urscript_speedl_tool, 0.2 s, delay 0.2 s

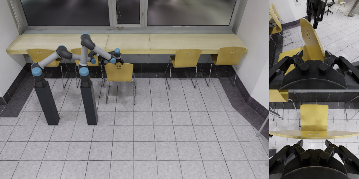R -226 1727 2633, 0 95 30, 100 0 -1, 85. L -397 1746 2699, 71 64 -29, -44 7 -90, 85. Camera 1819, 0 64 77, 100 0 0

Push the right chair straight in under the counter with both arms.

speedl(in_tool([0.041, 0.007, 0.016, 0.00, 0.00, 0.00]), a=5) # right
rq_move(0) # right
speedl(in_tool([-0.014, -0.051, -0.017, 0.16, -0.02, -0.01]), a=5) # left
rq_move(0) # left
